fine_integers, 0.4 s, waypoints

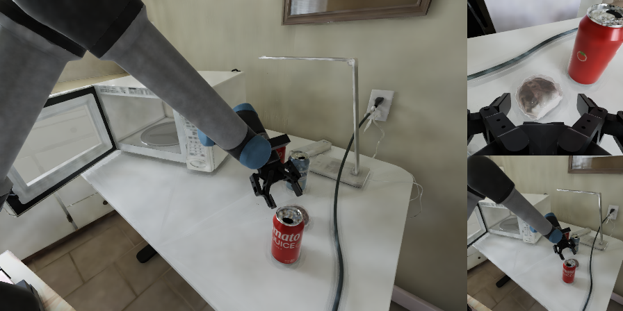R 573 -251 59, -29 -71 -64, -93 37 0, 85. Camera 153 -425 455, 66 56 -50, 62 -78 -5
57305,-25133,5898,13141,-19433,6076,8478

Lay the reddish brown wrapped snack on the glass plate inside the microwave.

56879,-27951,2540,13112,-19439,6098,8496
